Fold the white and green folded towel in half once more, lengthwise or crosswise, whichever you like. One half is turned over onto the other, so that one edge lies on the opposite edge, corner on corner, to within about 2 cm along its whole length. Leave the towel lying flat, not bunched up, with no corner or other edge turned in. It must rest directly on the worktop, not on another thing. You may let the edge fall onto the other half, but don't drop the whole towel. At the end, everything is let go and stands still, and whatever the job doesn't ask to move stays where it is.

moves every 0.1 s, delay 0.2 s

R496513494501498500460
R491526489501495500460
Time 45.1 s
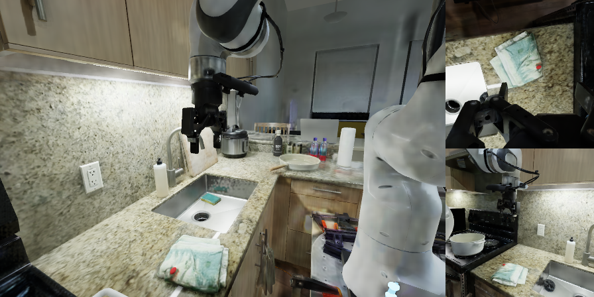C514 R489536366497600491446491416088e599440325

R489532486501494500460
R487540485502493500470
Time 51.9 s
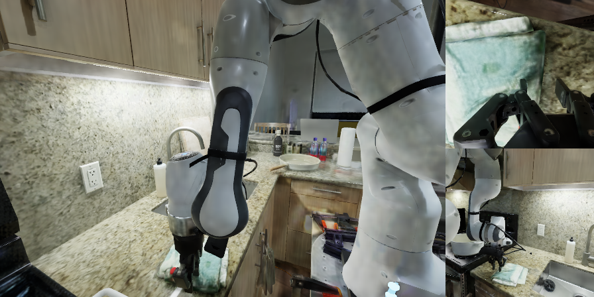C514 R477619350500600500479500402038e532457344

R500500500500500500478
R500500500500500500488
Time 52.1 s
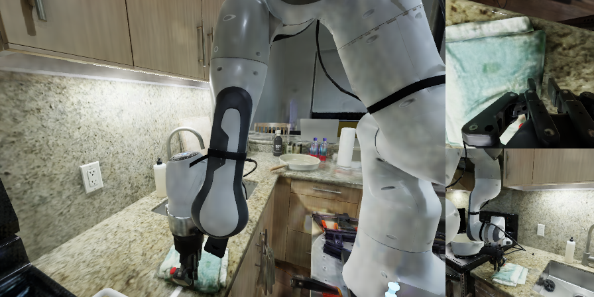C514 R477619350500600500479500402018e532457344

R500500500500500500492
R500500500500500500492
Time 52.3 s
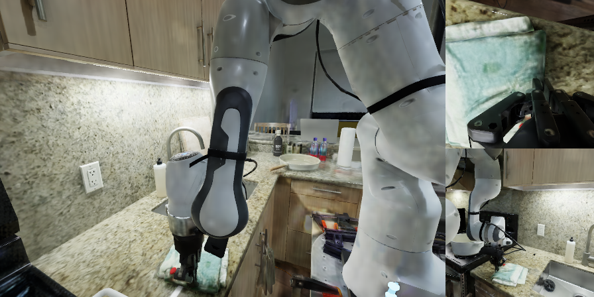C514 R477619350500600500479500402009e532457344

R500500500500500500492
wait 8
R500491499497500500492
R500482498495500499492
R501465502490500499492
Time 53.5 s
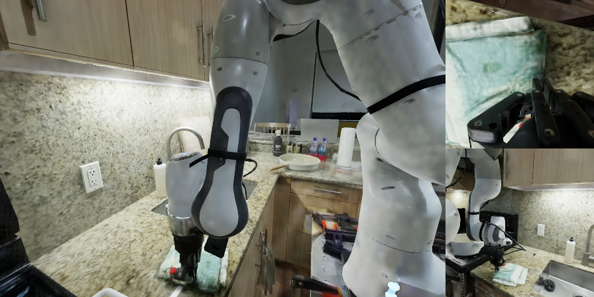C514 R477619350500600500479500402009e532457345

R503449507487498497492
R506437521484497497492
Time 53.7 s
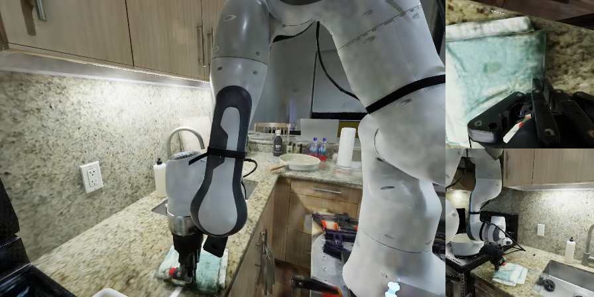C514 R476618349500600496478496403009e534456347

R509431532483495498492
R511441537484494499492
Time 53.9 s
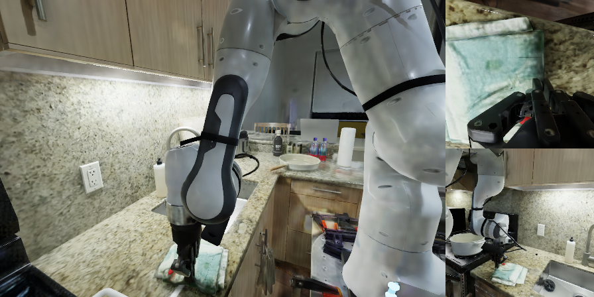C514 R476613350501600490477491403009e538454350

R512453538485494499492
R511464534486494500492
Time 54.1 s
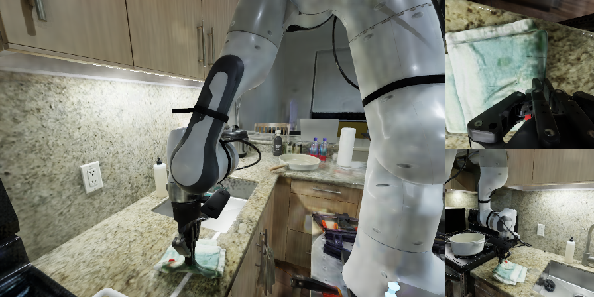C514 R476604356503598483478484404009e545450352

R509477532486494500492
R507485534486494501492
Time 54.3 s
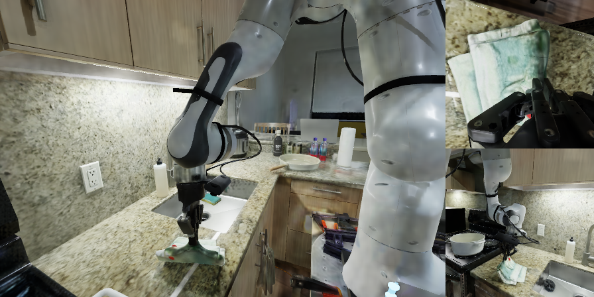C514 R478598364504597477479478405009e550447353

R506490535486494502492
R504500536485495503492
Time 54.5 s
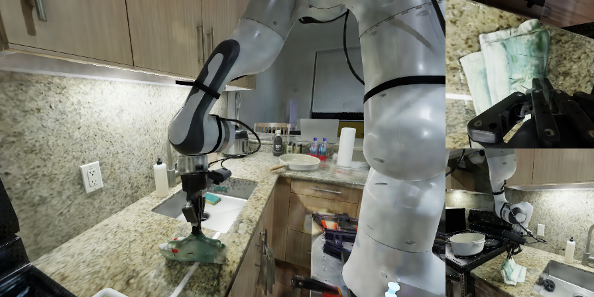C514 R479595370505596472481473405009e552447355

R502507536484495503492
R500512534484495503492
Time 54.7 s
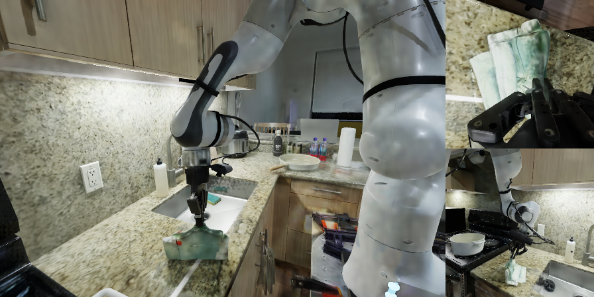C514 R481593376505595468483469406009e553448358

R498518532484495504492
R496521529485495505492
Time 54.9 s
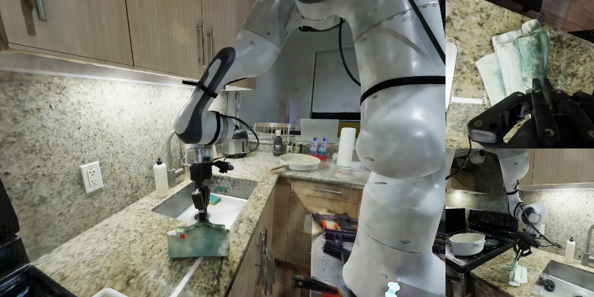C514 R483595383505593463485464408009e552450363

R495521525486495505492
R494514515488496504492
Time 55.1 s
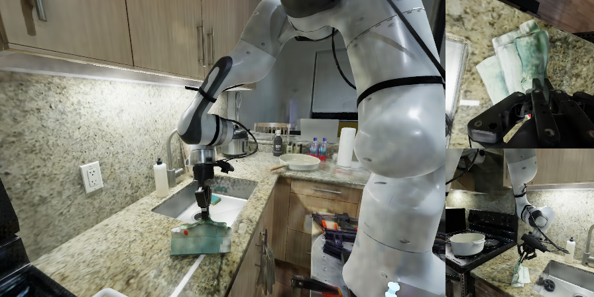C514 R484598389505590458486459410009e550454369

R494511510490496504492
R494508507491496504492
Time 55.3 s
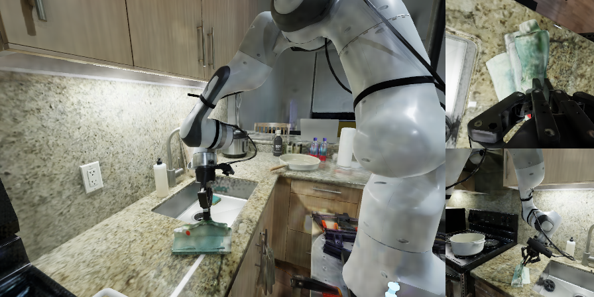C514 R484602393504588453488454412009e549458374

R495506506492496504492
R496505506493497503492
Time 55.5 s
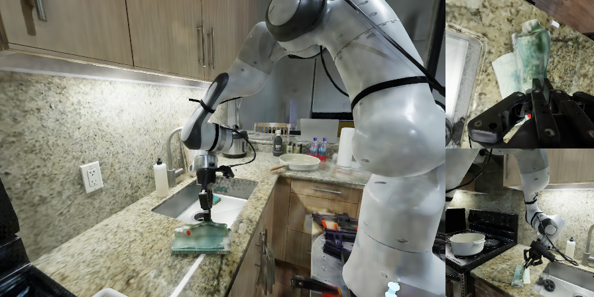C514 R484604395504587450488451414009e548461378

R496504505493497503492
R496501502494497503492
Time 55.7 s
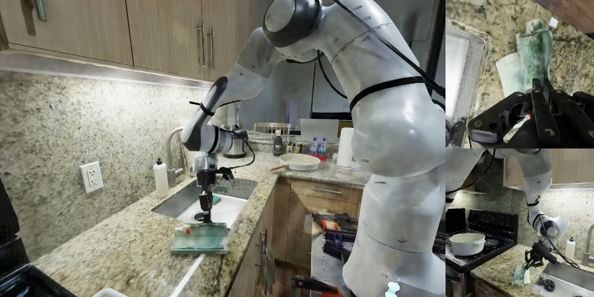C514 R484606397504586449489449415009e547463380

R496500501494497503492
R497500501494497503492
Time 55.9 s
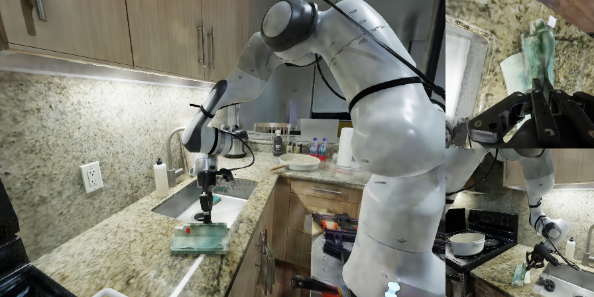C514 R484608398504585447489448415009e547465382

R498500501494497503492
R498501502495497504492
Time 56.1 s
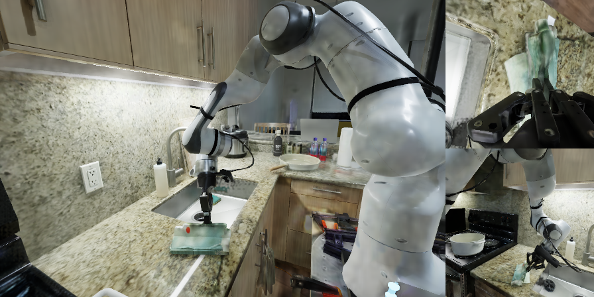C514 R483609399504584446490447416009e546466383

R498499500495497503492
R497496499496497503492
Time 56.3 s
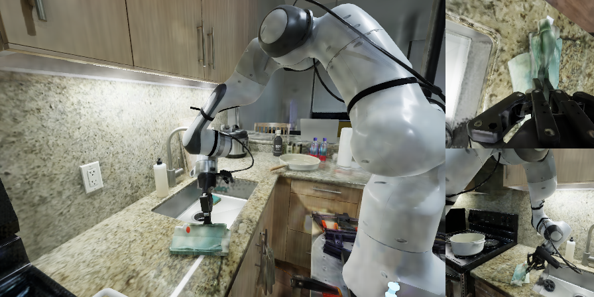C514 R483610399503584445490446417009e546468384

R497494497496497503492
R497493497496497503492
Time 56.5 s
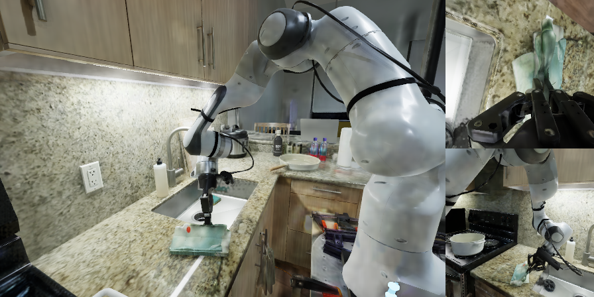C514 R484611400503583445490445417009e546469385

R497492496496497503492
R498492496497497503492
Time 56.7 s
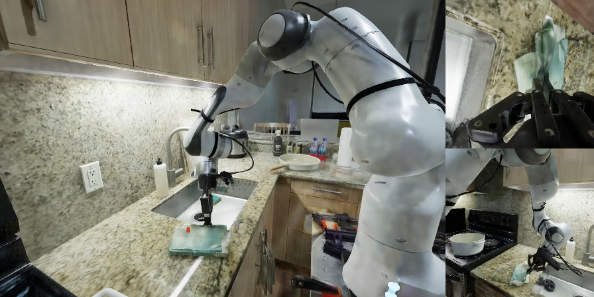C514 R483611400503583445491445417009e546469385

R497493497497498502492
R497495497
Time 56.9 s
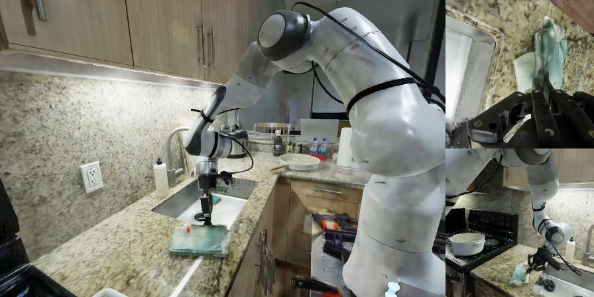C514 R483611400503583444492444417009e546469386

R497496497
R497498498
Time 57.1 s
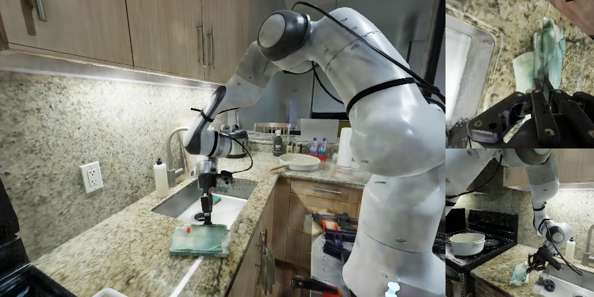C514 R484610400504582443493443418009e546469386

R498499498
hold
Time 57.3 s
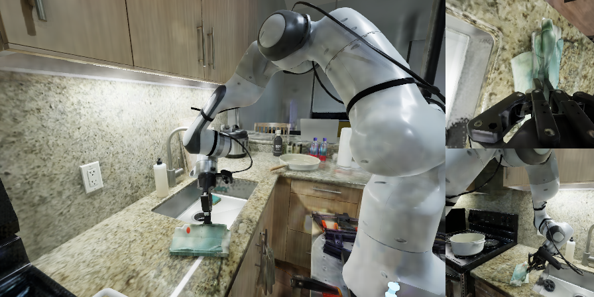C514 R483610399503582442494442418009e546469386

hold
hold
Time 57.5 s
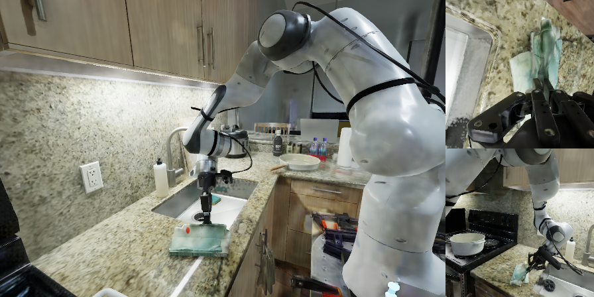C514 R483609399503581442494442419009e546469386

R500500500500500500540
R500499501500500500540
